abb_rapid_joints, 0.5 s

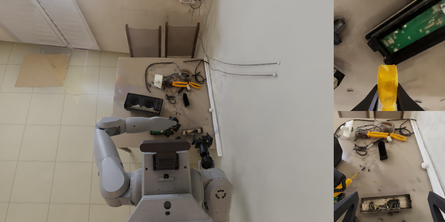R joints 57 -4 -6 146 -6 -23 0, 297 -247 247, 92 1 -40, 1 -100 0, 89. L joints 57 25 -99 -103 -57 -37 66, 399 -73 74, 11 -8 -99, 57 82 -1, 21. Camera 72 9 1413, 33 -2 -95, -2 -100 1
T_ROB_R: MoveAbsJ [56.7,-3.9,-5.7,145.8,-6.4,-23.1,0.0], vmax, fine, tool0;
T_ROB_R: g_MoveTo 89.1;
T_ROB_L: MoveAbsJ [57.3,25.3,-98.8,-102.8,-56.5,-37.2,65.7], vmax, fine, tool0;
T_ROB_L: g_MoveTo 21.2;

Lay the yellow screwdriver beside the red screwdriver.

T_ROB_L: MoveAbsJ [47.9,33.3,-90.2,-111.8,-53.7,-20.2,78.2], vmax, fine, tool0;
T_ROB_L: g_MoveTo 0.0;
